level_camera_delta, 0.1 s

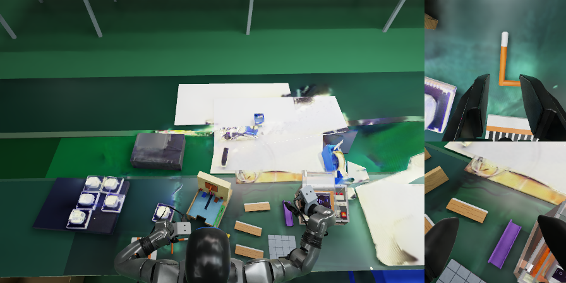R 332 986 392, -41 62 67, 87 6 48, 82. L -166 1121 273, 19 98 1, 12 -1 -99, 31. Camera 1178, -1 82 57, 100 1 0

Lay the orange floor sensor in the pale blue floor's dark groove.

L505504500500504503499
